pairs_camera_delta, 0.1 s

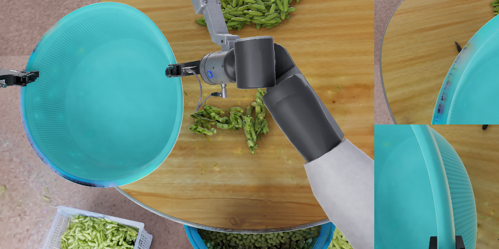R -25 -113 763, -50 -5 86, 86 -10 50, 18. L -372 -119 837, 36 -24 90, 93 21 -31, 21. Camera 857, -19 -48 -86

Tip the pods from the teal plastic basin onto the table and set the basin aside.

R: position x=-16 y=+29 z=+22 rotation rx=-5.2 ry=-0.1 rz=+1.7 grip=-18 | L: position x=-12 y=+28 z=+29 rotation rx=-5.5 ry=-0.8 rz=+0.5 grip=-21
